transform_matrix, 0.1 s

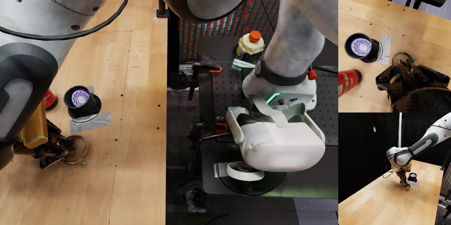R 569 233 40, -40 -17 -90, -39 92 0, 19. Camera 274 405 621, 3 -46 -89, -100 -7 0
matrix: -0.829 -0.391 -0.399 0.569 -0.352 0.920 -0.172 0.233 0.434 -0.002 -0.901 0.040; gripper: 0.019

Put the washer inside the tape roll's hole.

matrix: -0.839 -0.389 -0.380 0.576 -0.351 0.921 -0.166 0.236 0.415 -0.006 -0.910 0.024; gripper: 0.000
